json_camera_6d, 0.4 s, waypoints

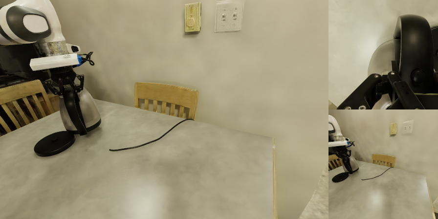R -372 -41 655, 7 89 45, -93 23 -30, 39. Camera 444, -7 -89 -46
{"arm": {"position": [-0.372, -0.041, 0.655], "rotation": [0.370, 0.396, -0.840, -0.926, 0.227, -0.301], "gripper": 0.039}}

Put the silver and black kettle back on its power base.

{"arm": {"position": [-0.446, -0.011, 0.611], "rotation": [0.368, 0.401, -0.839, -0.927, 0.231, -0.297], "gripper": 0.000}}
